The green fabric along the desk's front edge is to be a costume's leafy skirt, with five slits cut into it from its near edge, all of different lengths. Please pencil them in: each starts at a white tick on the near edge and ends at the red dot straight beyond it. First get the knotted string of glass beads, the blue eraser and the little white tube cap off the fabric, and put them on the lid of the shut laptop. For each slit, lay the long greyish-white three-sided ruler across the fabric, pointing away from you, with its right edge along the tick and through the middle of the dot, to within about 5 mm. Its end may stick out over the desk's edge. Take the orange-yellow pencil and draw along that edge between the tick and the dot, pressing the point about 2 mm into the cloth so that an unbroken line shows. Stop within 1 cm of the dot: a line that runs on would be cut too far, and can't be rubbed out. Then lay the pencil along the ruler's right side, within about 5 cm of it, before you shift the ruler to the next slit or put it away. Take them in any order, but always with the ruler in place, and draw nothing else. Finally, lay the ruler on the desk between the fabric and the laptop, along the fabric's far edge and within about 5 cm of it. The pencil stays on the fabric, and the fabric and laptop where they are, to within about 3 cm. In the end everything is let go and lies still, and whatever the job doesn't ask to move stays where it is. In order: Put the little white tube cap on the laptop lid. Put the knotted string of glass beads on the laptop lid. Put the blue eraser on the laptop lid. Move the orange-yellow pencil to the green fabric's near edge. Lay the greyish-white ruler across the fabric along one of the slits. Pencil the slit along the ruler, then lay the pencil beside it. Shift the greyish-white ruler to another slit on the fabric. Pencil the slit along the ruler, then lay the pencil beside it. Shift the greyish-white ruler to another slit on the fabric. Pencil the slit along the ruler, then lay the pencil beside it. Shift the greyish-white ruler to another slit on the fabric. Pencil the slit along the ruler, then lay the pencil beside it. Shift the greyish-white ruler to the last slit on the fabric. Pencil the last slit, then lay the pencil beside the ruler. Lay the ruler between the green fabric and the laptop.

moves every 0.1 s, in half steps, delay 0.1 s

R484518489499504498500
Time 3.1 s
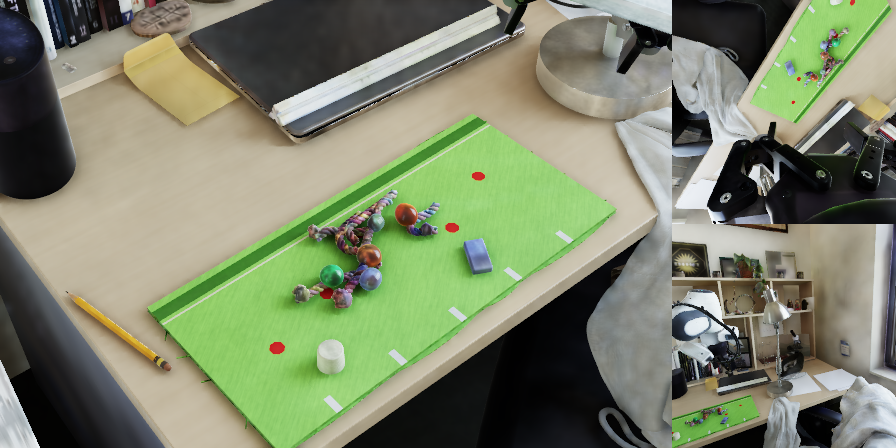C546 R540612406484594531406476524087e547504279

R467534478497508497500
R451552468493514494490
R445564460494516492490
R444568455492518492493
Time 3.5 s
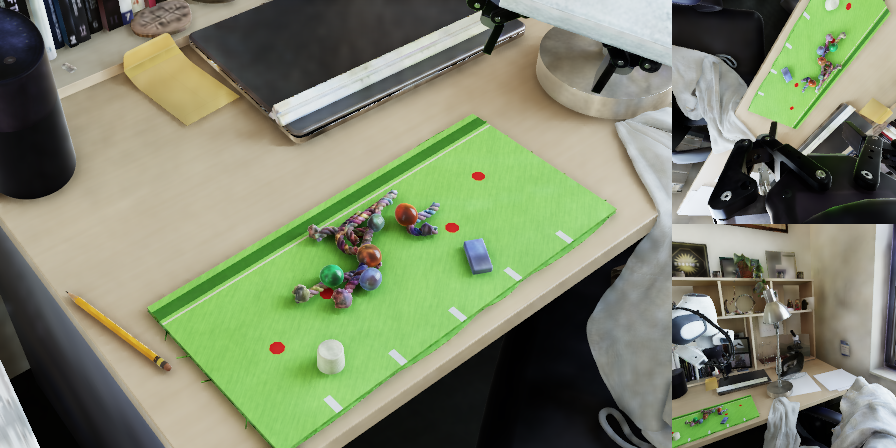C546 R535617404486595529406478528081e546504280

R462552465496514493500
R466550466496516493493
R466552464496518493493
R459558460494518492493
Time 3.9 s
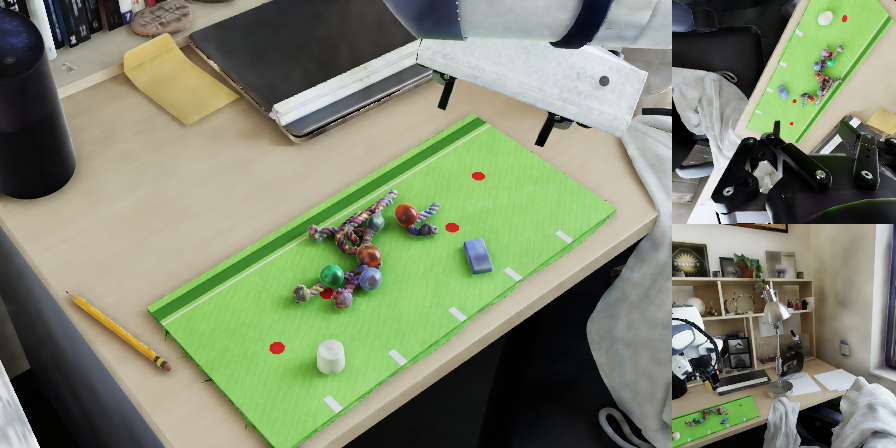C546 R526625398491596526408482535074e544504282

R465548468496514493500
R463550467496516493494
R463554467496518493494
R456562463494518492500
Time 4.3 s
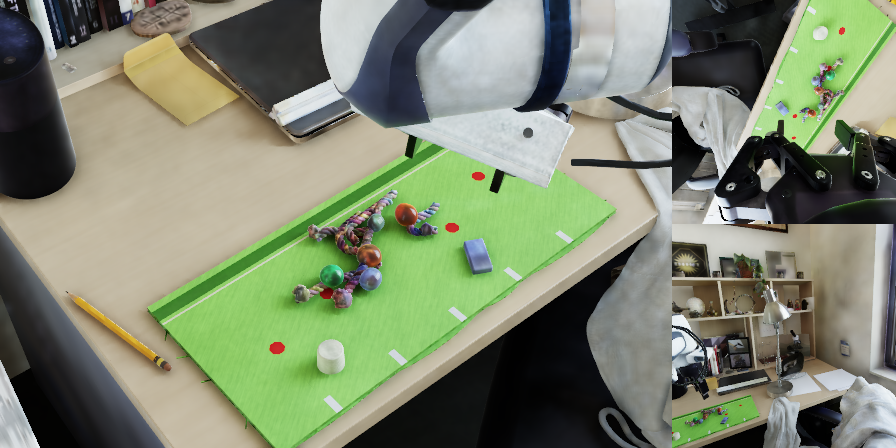C546 R519633393496597523410486542067e542505285

R465550469495514495500
R463552469495514495494
R461554468495516495494
R454562464496518493495
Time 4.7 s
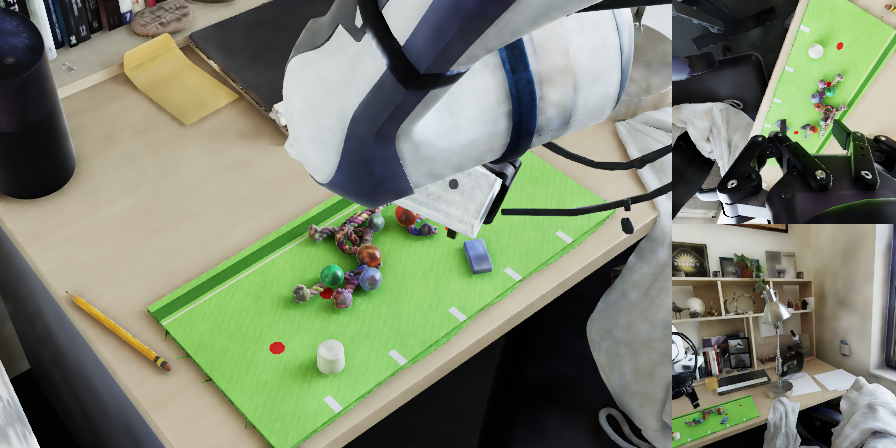C546 R512641388500598520413490548060e540505289

R462550471497516495500
R458552472495516496493
R459548476495516496494
R458548480495514496500
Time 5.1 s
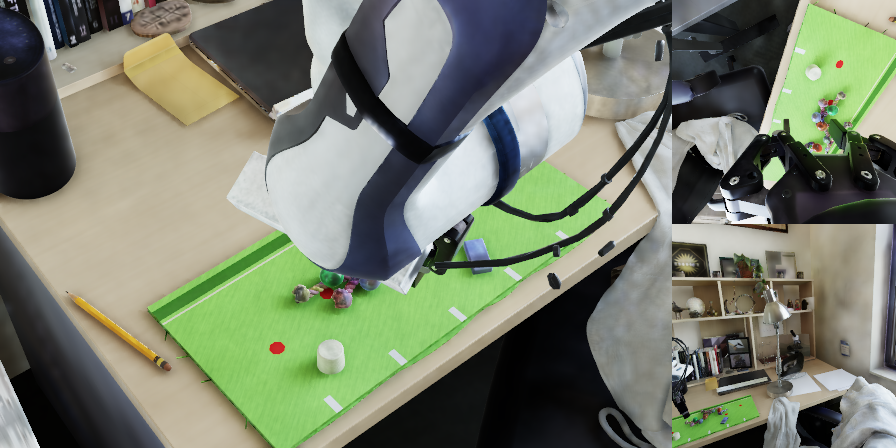C546 R505649382505598517416495555053e539506296

R461542483495514496500
R470534488495512496500
R475528491495510495500
R479522492497508495500
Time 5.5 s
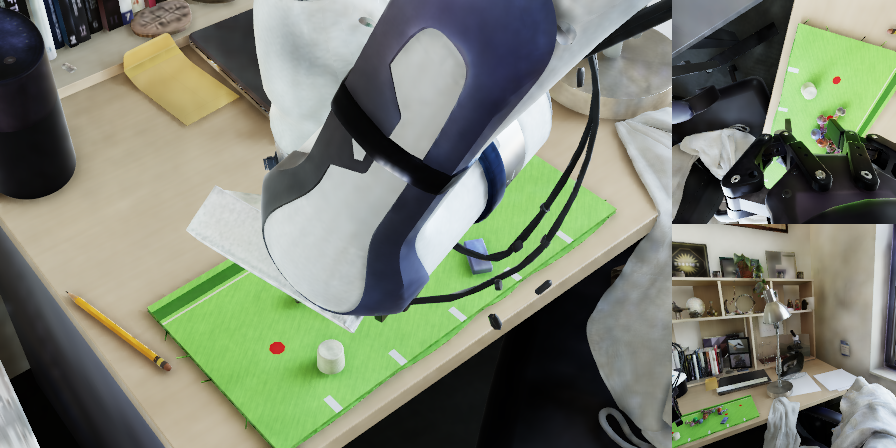C546 R499655379506599515420496560052e540508303

R481518493497506495500
R485514494497506495500
R487512494498506493500
R489512495498506493500
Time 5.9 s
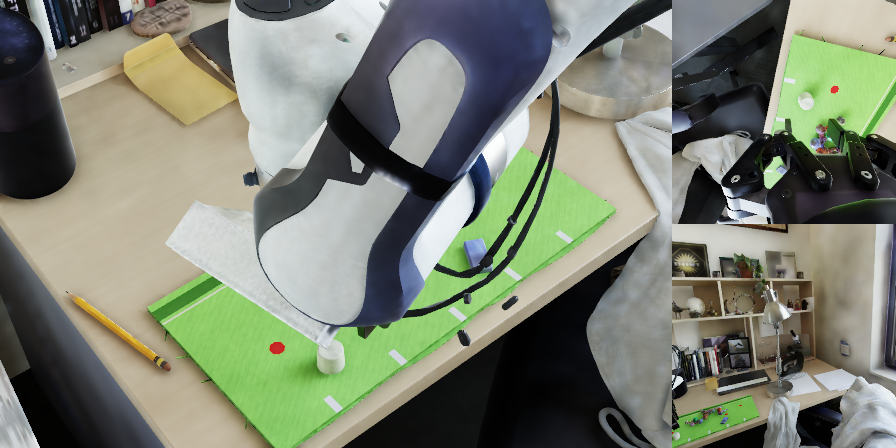C546 R496658377507599513421497562052e540509306

R489512495500506494500
R493510496499504496500
R498508499499504496500
R503504503
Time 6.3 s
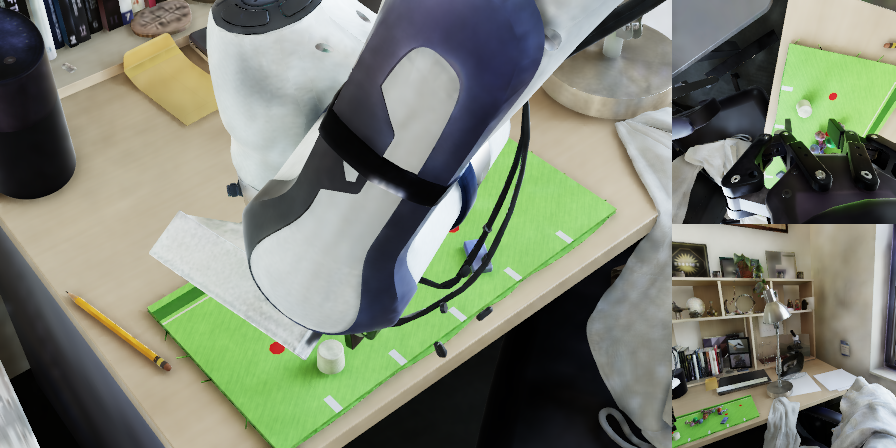C546 R494660376508599512422498563052e539510308

R505500504
R507500504
R507500504
R505500504
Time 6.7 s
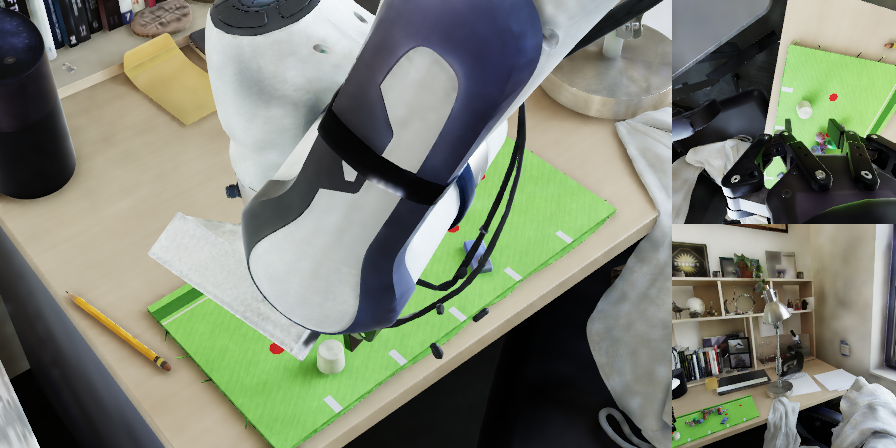C546 R494660376509599512423499564052e539510309

hold
hold
hold
hold
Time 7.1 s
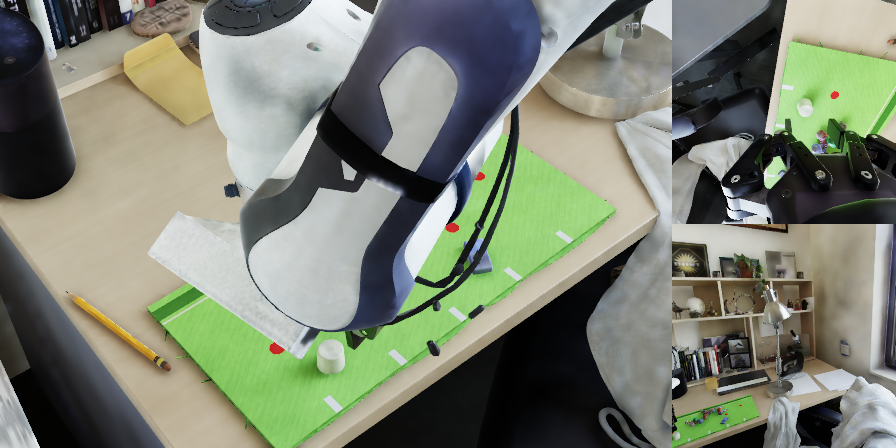C546 R495660376510599512423500564052e539510309

hold
R498520499
R498536501
R496546501
R491542502
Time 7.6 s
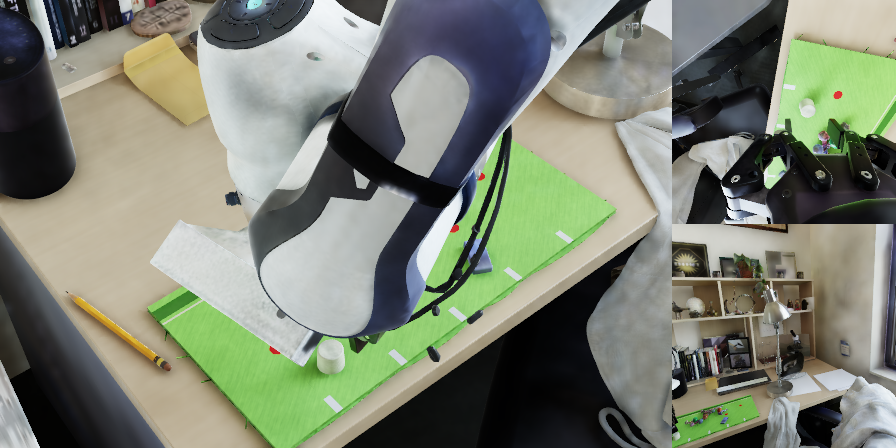C546 R496662376512598513423501564052e539511311

R487538503
R487532503
R487526503
R487524501
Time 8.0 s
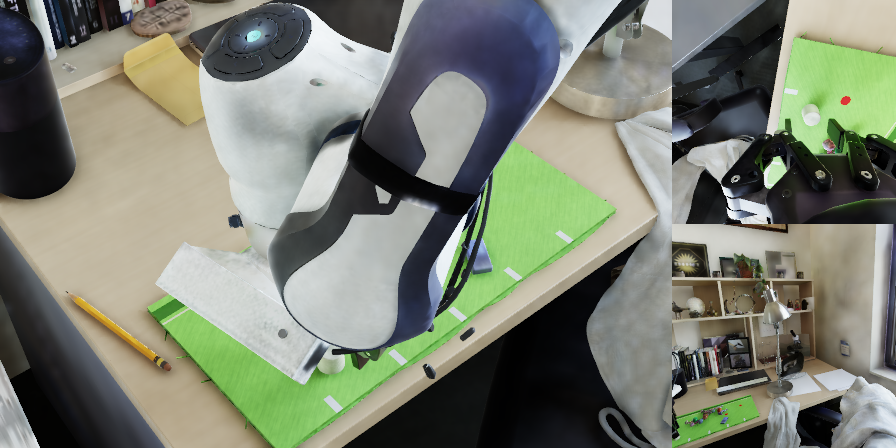C546 R496668376513598512423502564052e538514317

R487520501
R487520501
R487520501
R488514499
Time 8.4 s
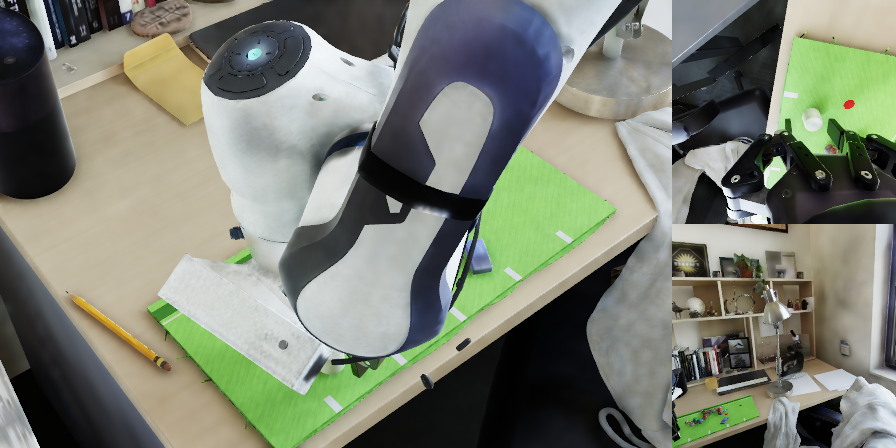C546 R496671377513598512423502564052e538516320

R488510499
R488504499
R488500499
R488498499
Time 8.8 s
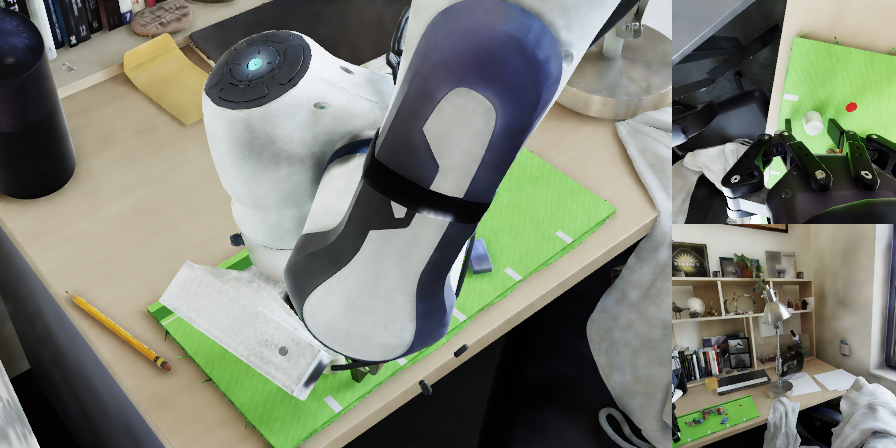C546 R496673377513598512423502564052e538517322

R488498499
R492500498
R497500497
R499500496
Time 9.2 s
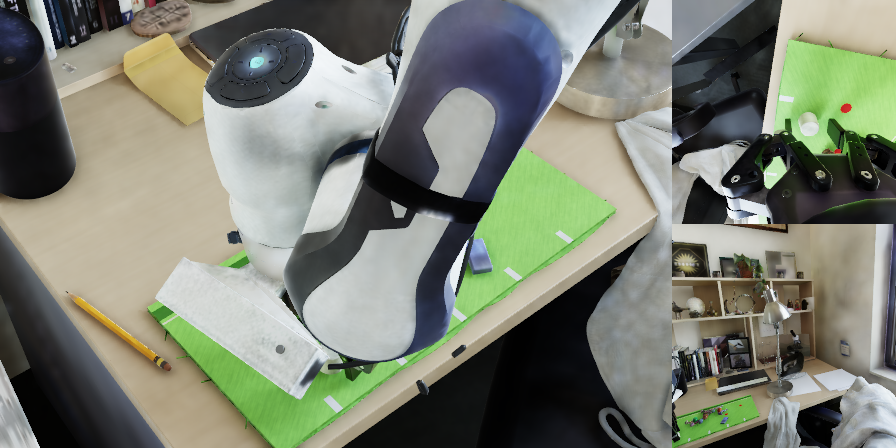C546 R494672377511599512423500564052e538517322

R501500496
R501500496
R503500497
R503500497
R503500497
hold
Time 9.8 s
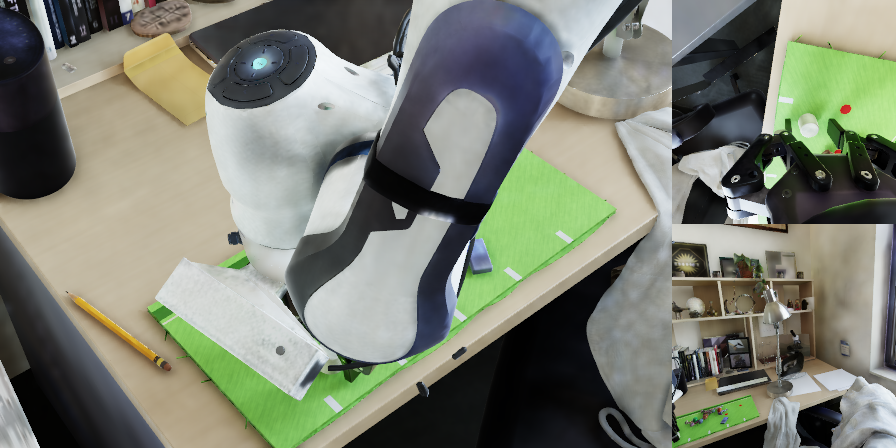C546 R494673377510599512423500564052e538517322

hold
hold
hold
R500498500500500500460
R500498500500500500460
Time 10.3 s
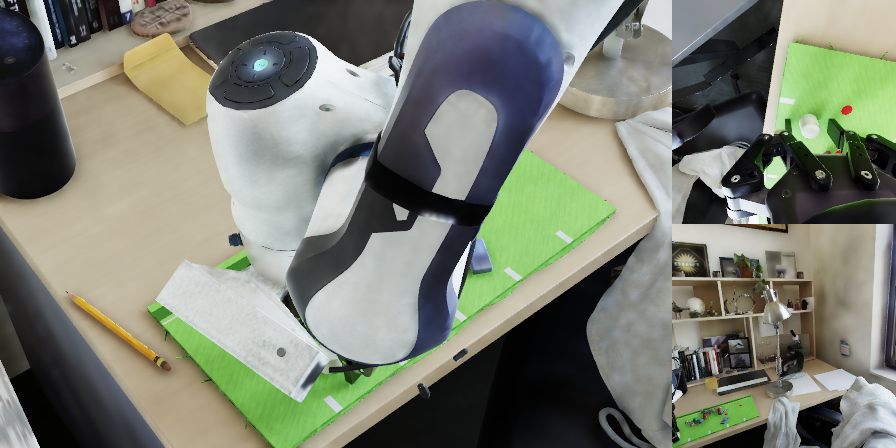C546 R494673376510599512423500564050e538517322

R500498500500500500460
R500498500500500500462
R500498500500500500472
R500498500500500500477
